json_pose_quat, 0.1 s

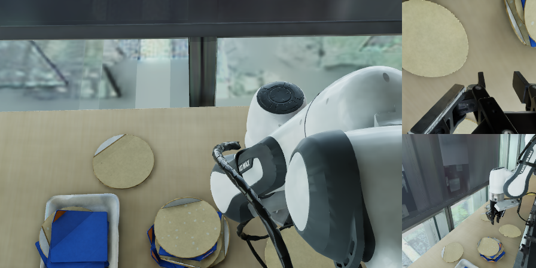R 542 74 98, 0 2 -100, 48 88 1, 40. Camera -10 190 1211, 53 0 -85, -1 -100 0
{"arm": {"position": [0.542, 0.074, 0.098], "rotation": [0.002, -0.249, -0.969, -0.007], "gripper": 0.040}}

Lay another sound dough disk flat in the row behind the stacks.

{"arm": {"position": [0.550, 0.111, 0.106], "rotation": [0.000, -0.361, -0.933, -0.001]}}
